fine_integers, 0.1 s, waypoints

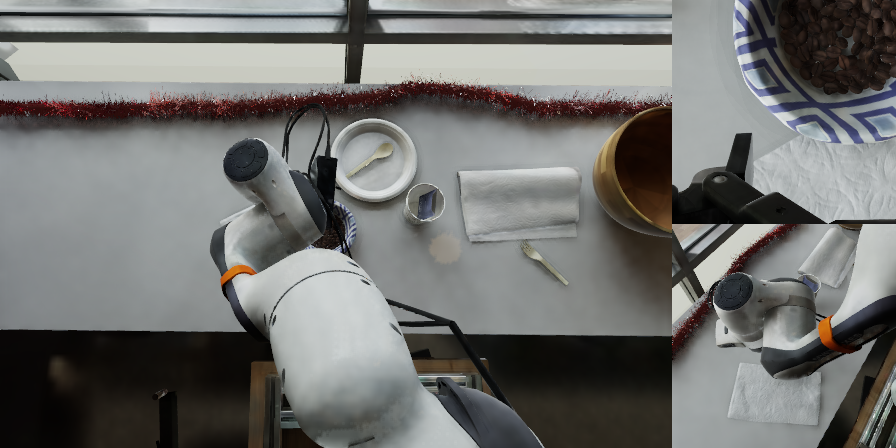R 451 161 102, -1 -14 -99, -100 8 0, 88. Camera 265 83 940, 19 0 -98, -1 -100 0
45074,16086,10174,20574,-22336,1440,8760

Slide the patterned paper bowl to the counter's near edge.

43816,17547,10266,20797,-22724,859,8722
